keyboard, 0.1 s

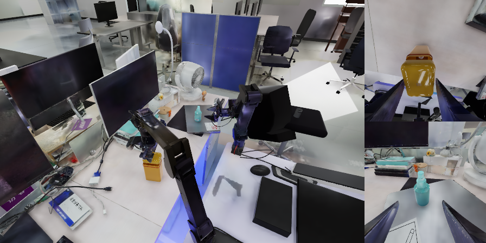R 177 728 1052, -94 21 27, 28 1 96, 87. L -146 664 602, 2 100 2, 14 -2 99, 59. Camera 825, 0 61 80, 100 0 0

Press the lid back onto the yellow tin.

L> r1 x41
